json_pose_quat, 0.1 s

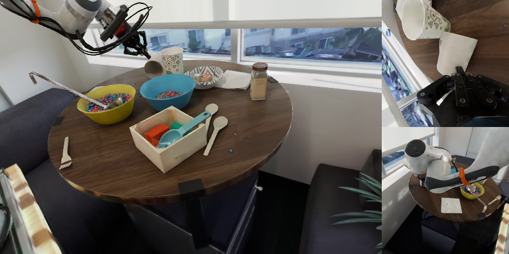R 708 212 75, 38 -46 -80, -67 47 -58, 4. Camera 227 -583 354, 51 62 -60, 71 -70 -11
{"arm": {"position": [0.708, 0.212, 0.075], "rotation": [0.075, -0.417, 0.853, -0.305], "gripper": 0.004}}

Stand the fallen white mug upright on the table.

{"arm": {"position": [0.711, 0.207, 0.090], "rotation": [0.128, -0.394, 0.874, -0.254], "gripper": 0.044}}
